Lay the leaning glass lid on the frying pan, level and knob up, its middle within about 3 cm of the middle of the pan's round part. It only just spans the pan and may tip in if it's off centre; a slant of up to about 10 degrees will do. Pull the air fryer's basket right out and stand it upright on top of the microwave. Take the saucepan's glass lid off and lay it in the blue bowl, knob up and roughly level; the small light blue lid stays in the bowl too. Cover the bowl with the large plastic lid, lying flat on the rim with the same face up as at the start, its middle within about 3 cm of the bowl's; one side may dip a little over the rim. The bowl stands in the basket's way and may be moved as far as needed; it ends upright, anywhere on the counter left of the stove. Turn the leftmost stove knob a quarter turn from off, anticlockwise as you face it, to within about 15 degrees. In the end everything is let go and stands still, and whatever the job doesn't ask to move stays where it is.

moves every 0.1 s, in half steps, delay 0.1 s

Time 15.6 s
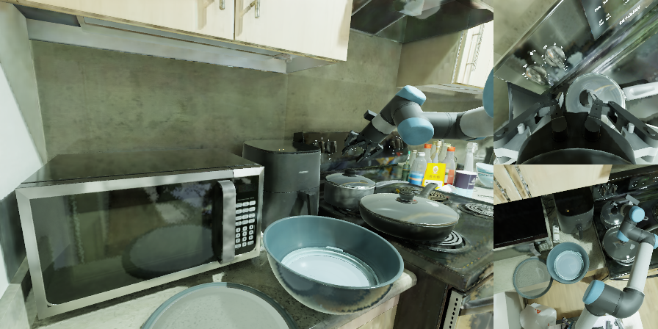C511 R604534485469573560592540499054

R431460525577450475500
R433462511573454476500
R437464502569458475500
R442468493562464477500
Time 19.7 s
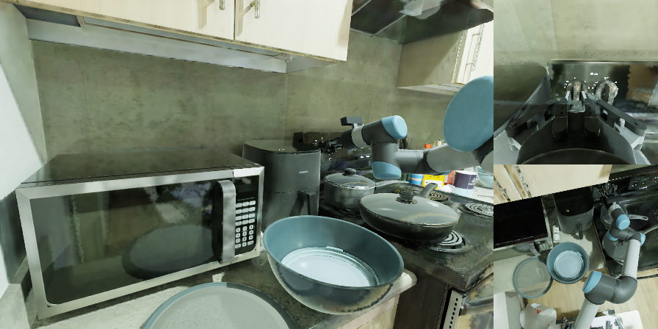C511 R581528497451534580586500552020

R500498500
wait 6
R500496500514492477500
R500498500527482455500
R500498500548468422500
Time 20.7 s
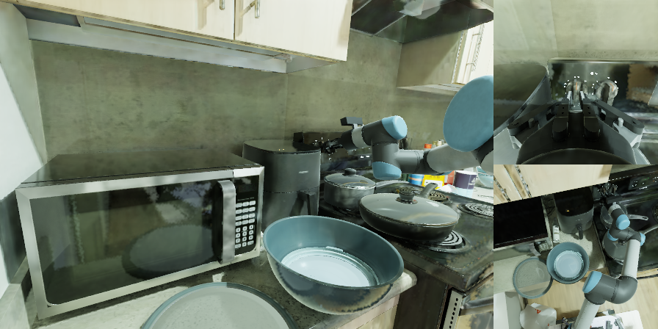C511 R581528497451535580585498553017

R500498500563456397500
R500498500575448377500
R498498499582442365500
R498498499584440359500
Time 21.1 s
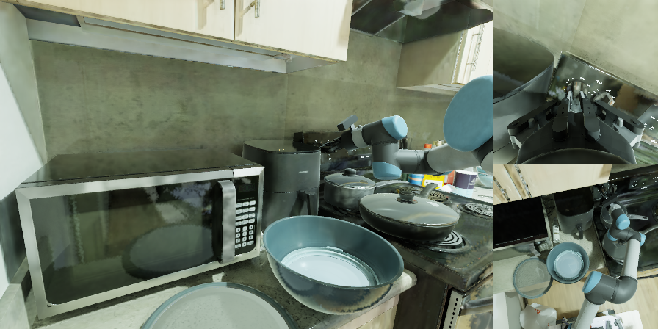C511 R581528497452535580567455559017

R496498499586438357500
R496500499580444366500
R496500499573448377500
R496502499554462409500
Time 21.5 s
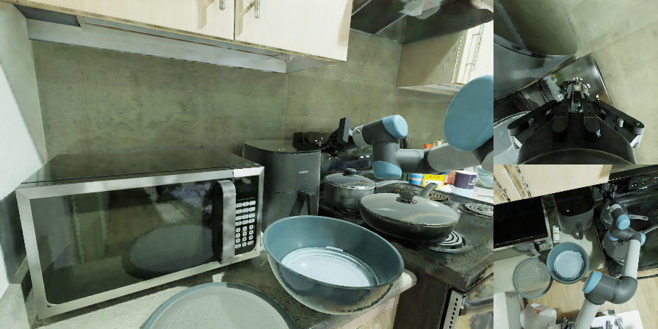C511 R582528497452535581515413546017

R496502499535474441500
R496502499519486468500
R496504499509492484500
R496504499504496493500
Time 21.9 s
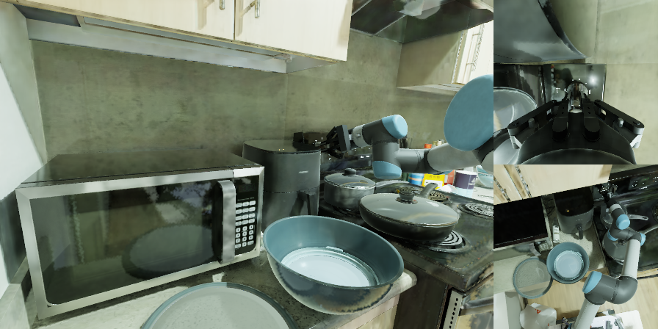C511 R581527497452535581482406529017

R496504499
R496504499
R498504499
hold
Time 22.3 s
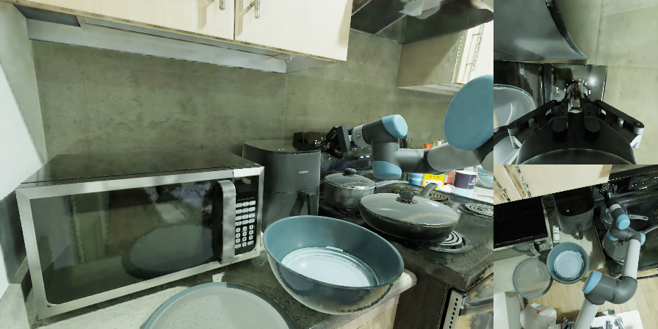C511 R581527497452535581479406528017

hold
hold
hold
R514484479500500500540
R528466456500500500540
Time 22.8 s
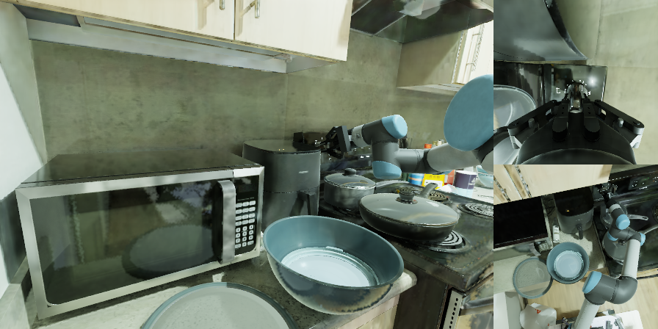C511 R581527497452535581479406528017

R539422440500500500540
R546382430500500500540
R538392444500500500529
R527418460500500500514
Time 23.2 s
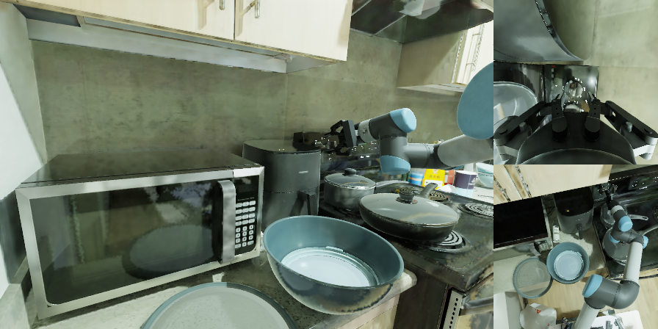C511 R584521491452535580479406528052

R517448476500500500505
R509470488
R508482494
R505488497
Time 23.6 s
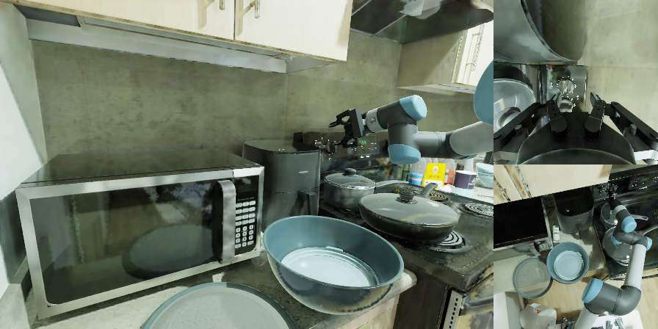C511 R586513487451535580480406528062

R505492497
R502496499
hold
hold
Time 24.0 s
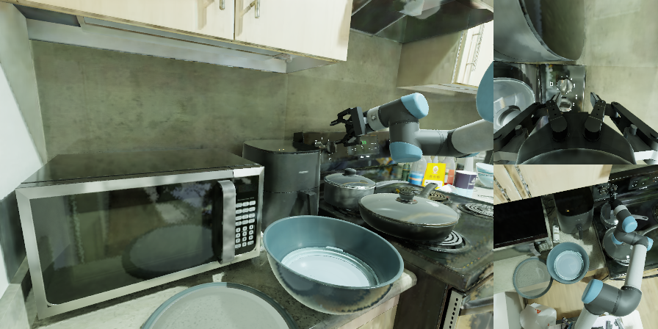C511 R587512487451535580479406528062

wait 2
R501504502500502500500
R503506505495504505500
R506510510487510509500
R508518515479514517500
R513522522469522523500
R516530527461528531500
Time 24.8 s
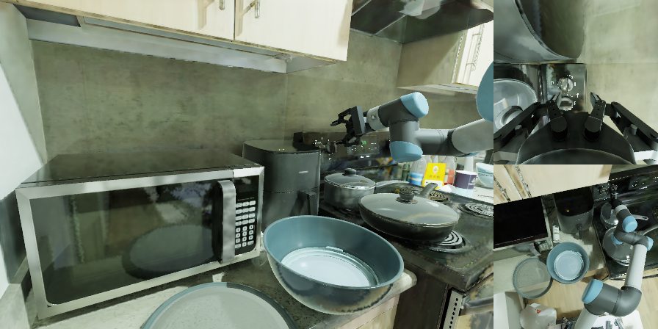C511 R588513488453537580483407533062

R519536530451534536500
R523542531443542541500
R525548530438548545500
R528554526434554546500
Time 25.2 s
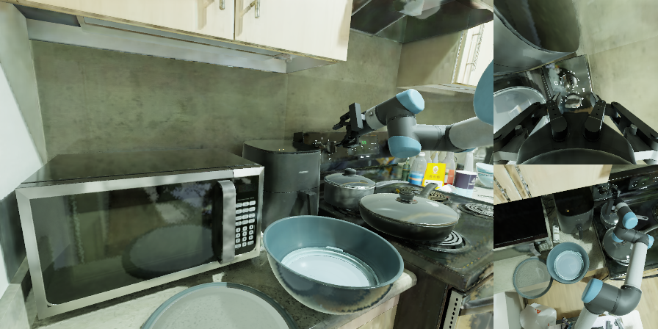C511 R591516491458545579502414551062

R529558522431562548500
R531560517431566550500
R533560509429572549500
R533560501429576547500
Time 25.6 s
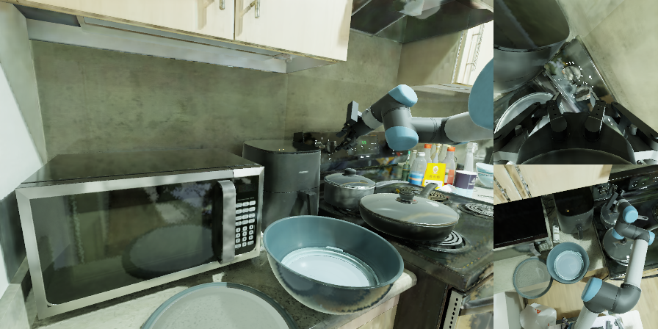C511 R595522493466559573532434568062

R533560494430580543500
R533558486431582539500
R533556478434584536500
R533552471438584531500
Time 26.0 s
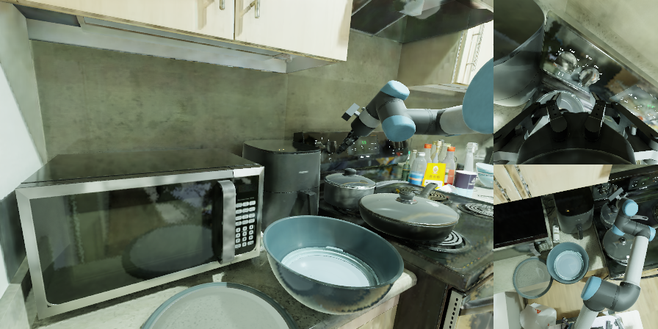C511 R599529493476574563564464567062

R532548467443582528500
R531542463446580523500
R529538460452576518500
R525532459457572513500
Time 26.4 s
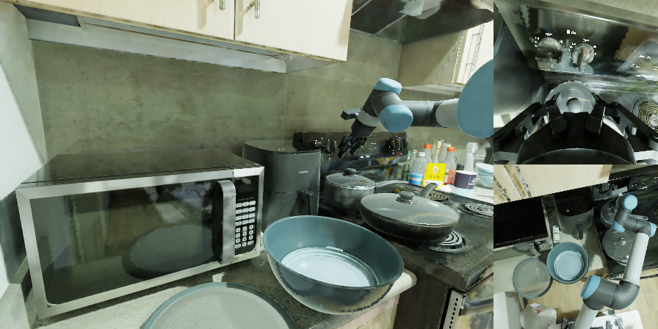C511 R603534489486586550587488547062

R524528459462566510500
R521522462467558508500
R517518467472550505500
R514514473479540503500
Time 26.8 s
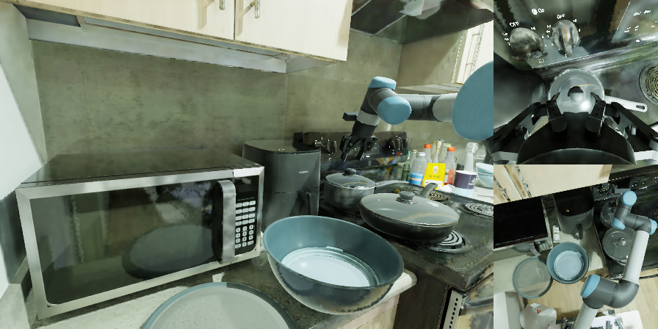C511 R607537484493592538598498522062

R507512481485528502500
R503510488489518501500
R500508494494510500500
R499506498
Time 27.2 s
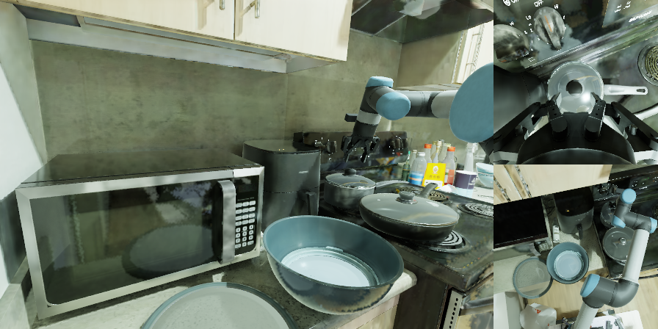C511 R608538481497595531600500508062

R498506501
R498504501
R497504503
R498504501
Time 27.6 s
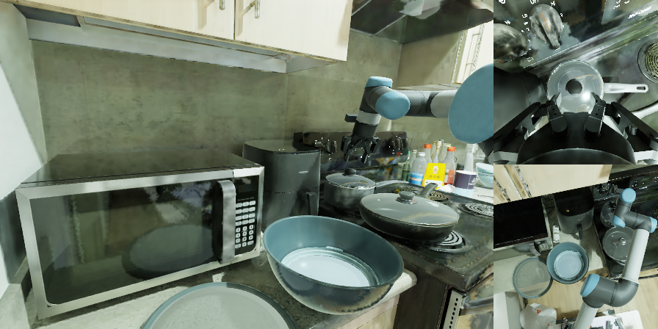C511 R608539481498595530600500507062

hold
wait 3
R499520510
R497560526
R497582534
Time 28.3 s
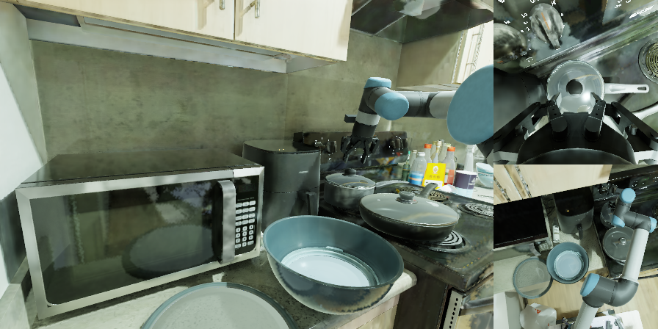C511 R608540481498595530600500507062

R496574530
R499554520
R499534510
R499520504
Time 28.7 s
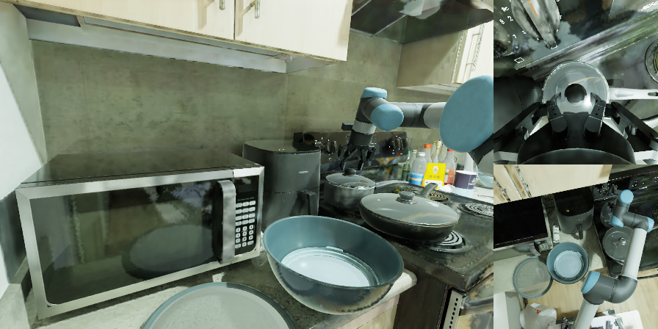C511 R608548485498595531600500507062

R499510502
hold
hold
R501494498
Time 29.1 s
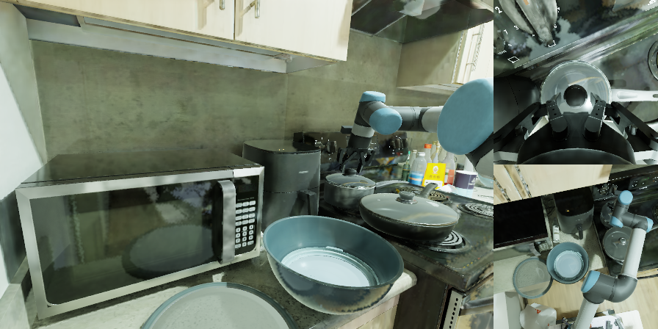C511 R607550485498595530600500507062

R501494498
R501494498
R501492498
R501492498
R500492500
R500492500
R500494500
R500496500
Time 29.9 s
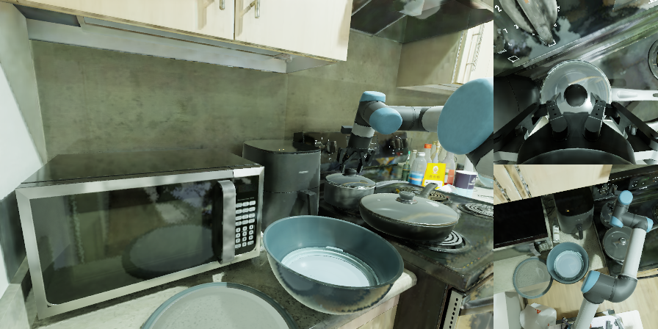C511 R607550485498595530600500507062

hold
hold
hold
hold
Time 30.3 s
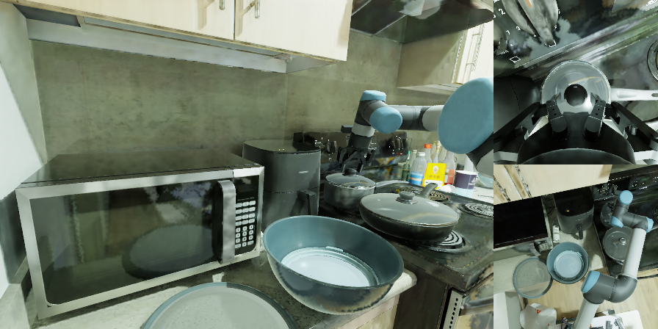C511 R607549485498595530600500507062

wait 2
R500502500500500500460
R500502500500500500460
R500502500500500500460
hold
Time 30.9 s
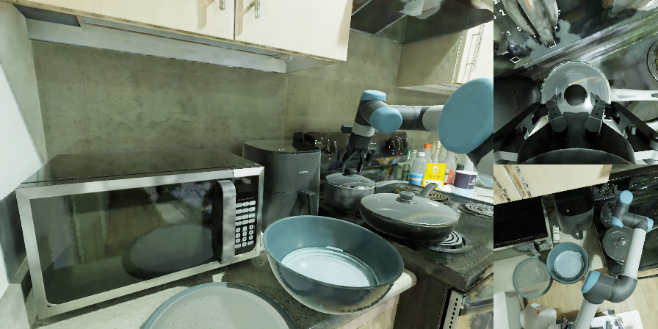C511 R607549485498595531600500507054

R500502500500500500460
R500502500500500500460
R500502500500500500460
R500502500500500500460
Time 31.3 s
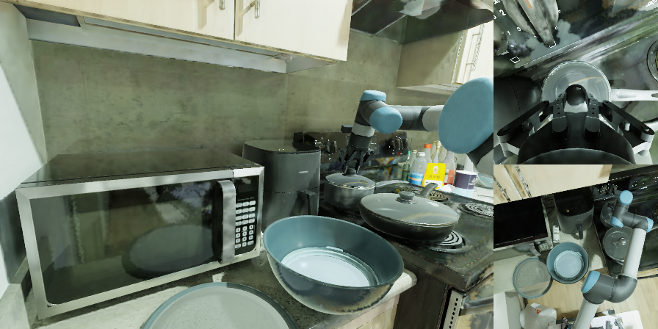C511 R607549485498595531600500507040

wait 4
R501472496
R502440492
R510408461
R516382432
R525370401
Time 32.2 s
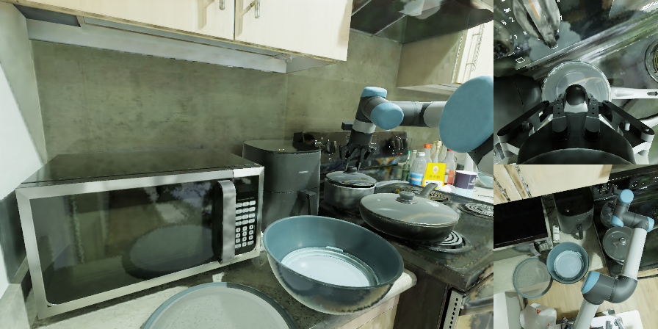C511 R608545484498595530600500507040

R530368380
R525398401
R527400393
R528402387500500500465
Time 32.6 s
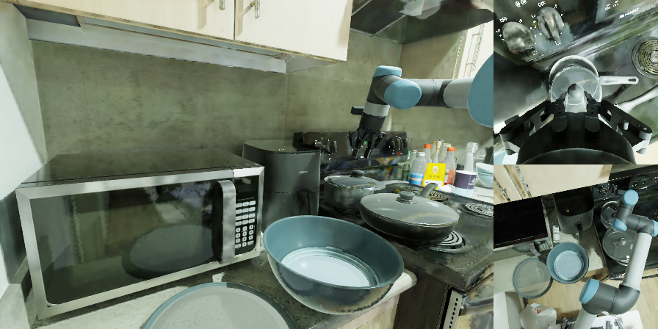C511 R610530472498595530600500507032

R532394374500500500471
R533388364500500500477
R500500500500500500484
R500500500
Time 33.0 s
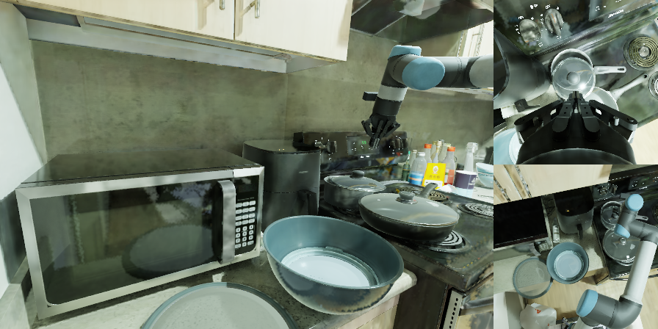C511 R614518458498595531600500507001

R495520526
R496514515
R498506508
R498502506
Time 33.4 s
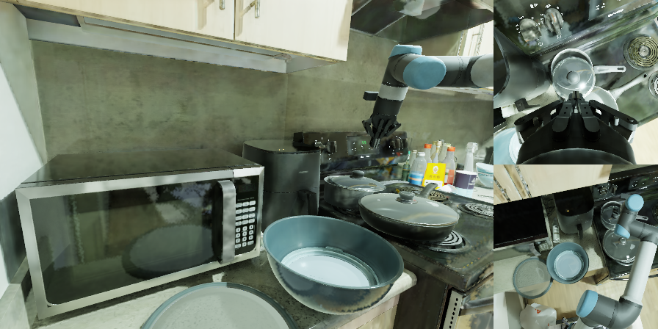C511 R613519459498595530600500507001

R499502504
R499502504
R499502504500500500540
R499500504500500500540
R499500502500500500540
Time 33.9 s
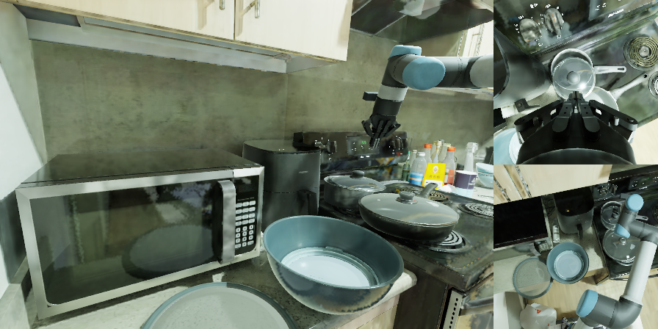C511 R613520459498595530600500507001

R500500500500500500540
R500500500500500500540
R501500498500500500531
R501500498500500500521
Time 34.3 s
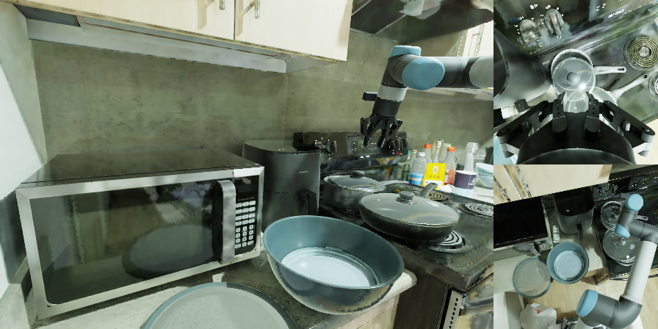C511 R613520460498595531600500507041

R501500498500500500520
R501500498500500500507
hold
hold
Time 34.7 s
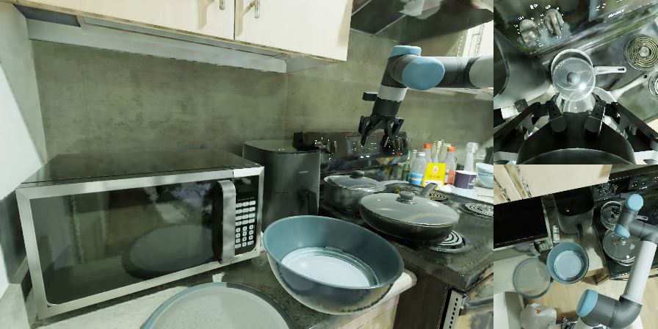C511 R613520460498595531600500507062

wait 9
R495558534
R484668591
R478728614
R477706600
R482654568
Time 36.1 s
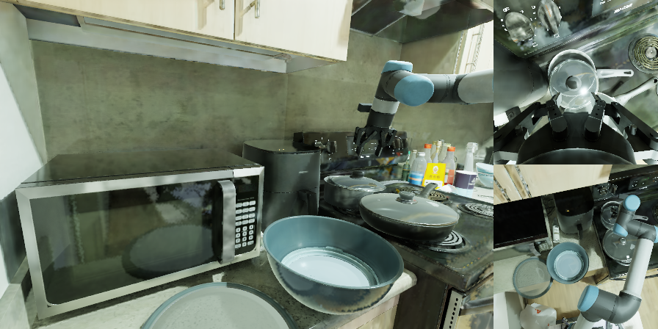C511 R612533467498595531600500507062

R488594538
R493554519
R495532509
R497520503
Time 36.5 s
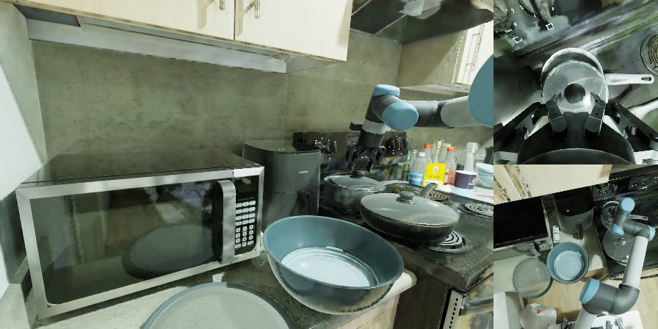C511 R611546473498595531600500507062

R498514501
R498508499
hold
hold
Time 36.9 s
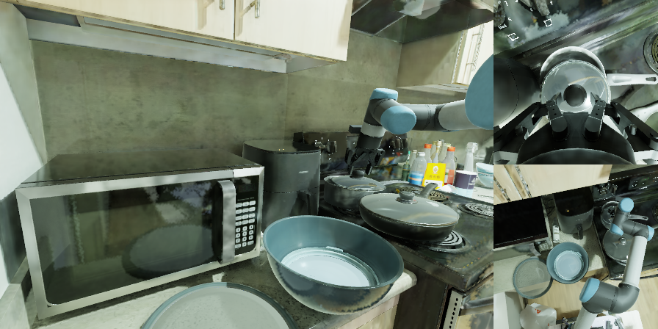C511 R610549474498595531600500507062

hold
R501496498
R501496498
R501496498
R500496500
R500494500
R500494500
R500494500
R500494500
R500496500
hold
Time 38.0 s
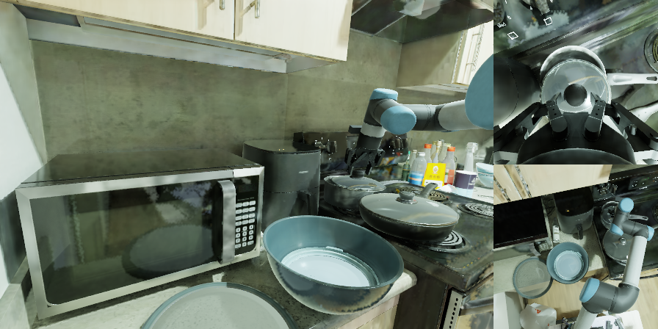C511 R610549474498595530600500507062

hold
hold
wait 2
R500500500500502500460
R500500500500502500460
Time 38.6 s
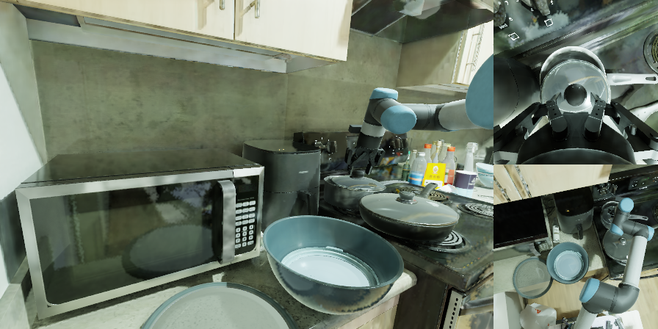C511 R610548474498595531600500507062

R500500500500502500460
hold
R500500500500500500460
R500502500500500500461
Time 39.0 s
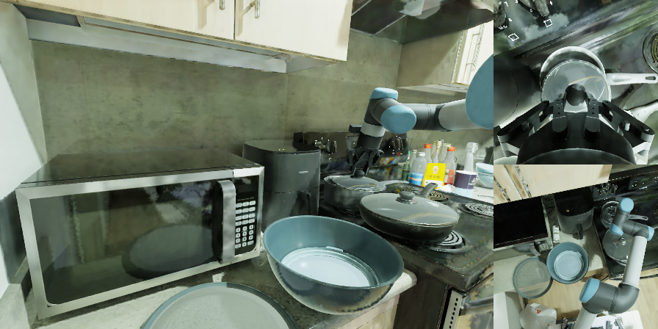C511 R610548474498595531600500506039

R500502500500500500461
R500502500500500500461
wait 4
R500474500
R500448500
R501408490
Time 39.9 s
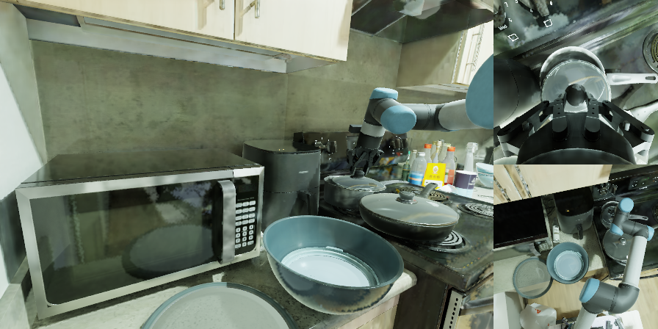C511 R610548474498595531600500506039

R503374482
R508356456
R512350433
R518352412
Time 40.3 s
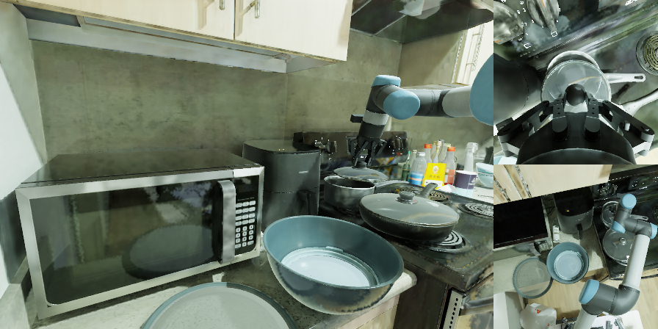C511 R610537471498595530600500506039

R522354396
R522360388
R524364382
R522366380
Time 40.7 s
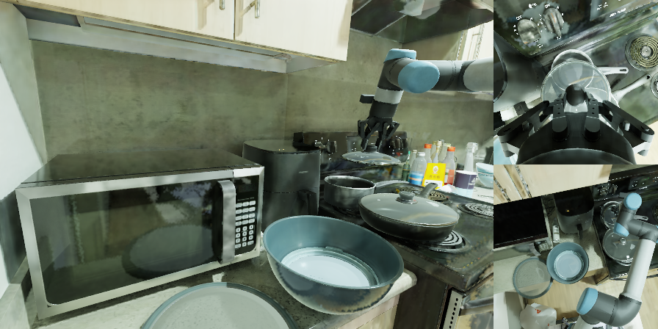C511 R612520460498595530600500506039

R522368380
R519398408
R513428437
R508458463
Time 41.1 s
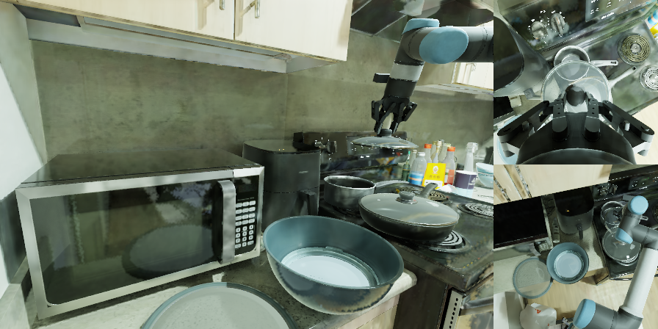C511 R615505446498595530600500506039

R505476481
R505486491
R503492495
R502494499
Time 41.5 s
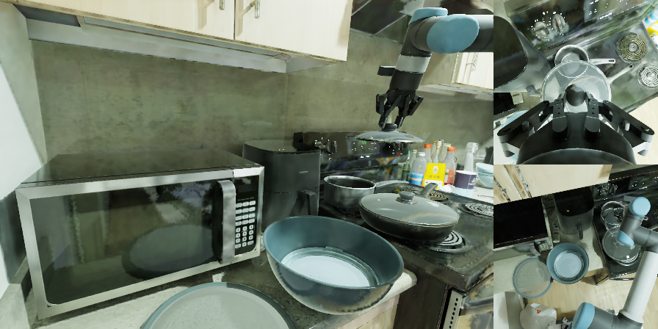C511 R615502443498595530600500506039

hold
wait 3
R490504497
R466516489500496500490
R427536472500490500490
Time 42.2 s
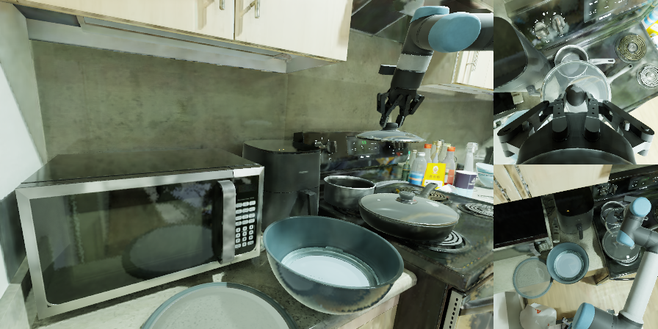C511 R615501443498595531600500506039

R380562447500484500490
R336588418500478500490
R301612384500472500490
R338594400500478500490
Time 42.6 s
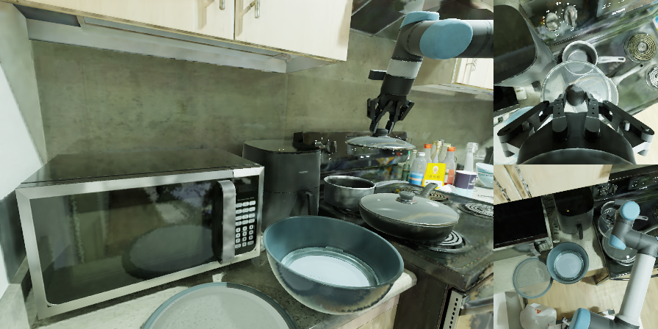C511 R603507438496595531599500512039

R325608374500476500490
R318622345500474500490
R355600370500478500490
R346616340500474500490
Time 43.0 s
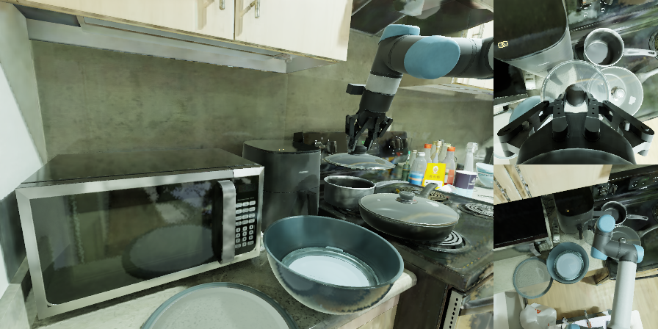C511 R582520423493595530598500522039

R349626316500472500490
R382602348500478500490
R385612328502478501490
R395614321502478501490
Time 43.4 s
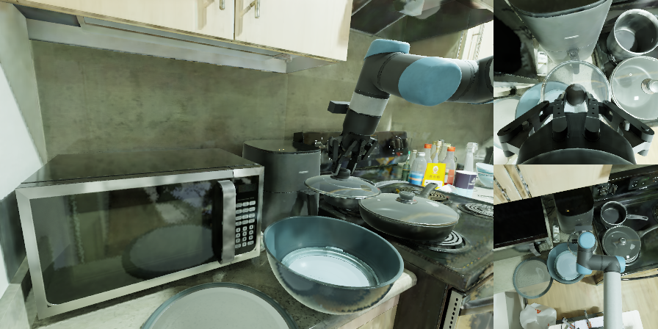C511 R565533404490595529595500532039

R405614315502478501490
R420606327500478500490
R442584360500484500490
R463556405500488500490
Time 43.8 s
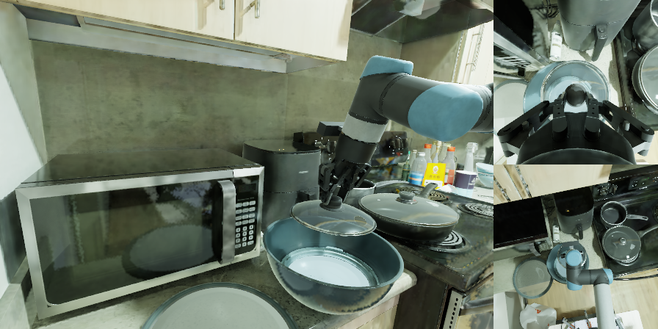C511 R553546383487595529592501540039

R480534443500494500490
R489520470
R494510484
R496506493
